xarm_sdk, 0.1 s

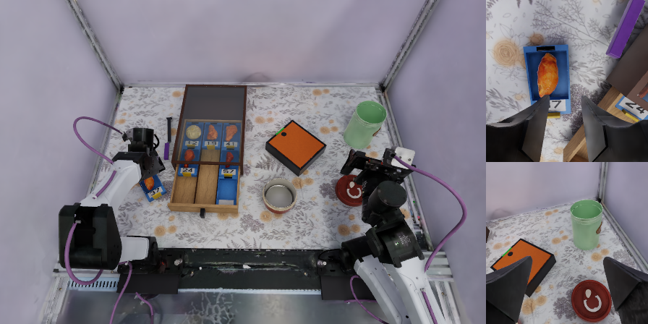R 226 -318 291, 98 -22 -3, -22 -97 -10, 87. L 287 334 90, 49 28 -83, 51 -86 1, 40. Camera -174 -3 966, 49 3 -87, 1 -100 -2
right.set_servo_cartesian([225.7, -318.0, 291.4, -104.3, -83.9, -88.5])
right.set_gripper_position(850)
left.set_servo_cartesian([286.7, 334.5, 90.0, 179.0, -34.0, 31.5])
left.set_gripper_position(386)

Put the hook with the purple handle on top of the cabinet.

right.set_servo_cartesian([225.7, -318.0, 291.6, -103.9, -83.9, -88.8])
left.set_servo_cartesian([324.0, 324.1, 100.5, 175.2, -31.9, 24.7])
left.set_gripper_position(378)
